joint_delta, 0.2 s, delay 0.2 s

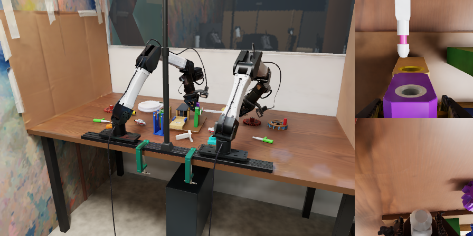R joints -15 127 100 -74 -30 69, 390 -267 83, -5 52 -85, -100 -5 3, 21. L joints -31 124 102 -59 14 55, 370 -14 91, 0 -27 -96, -100 -5 2, 46. Camera -982 -405 575, 88 32 -36, 34 -94 0

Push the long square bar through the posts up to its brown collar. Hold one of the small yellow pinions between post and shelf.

R505503484505498505479 L493503500509501498454
